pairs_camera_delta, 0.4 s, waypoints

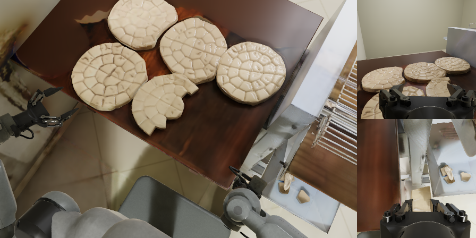R 241 223 1160, 24 -2 97, 81 56 -19, 34. L -341 -64 1052, 76 -47 45, 61 75 -25, 89. Camera 1217, 0 -31 -95

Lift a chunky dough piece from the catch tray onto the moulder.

R: position x=-41 y=-37 z=-1 rotation rx=+1.8 ry=-1.0 rz=-8.3 grip=-2
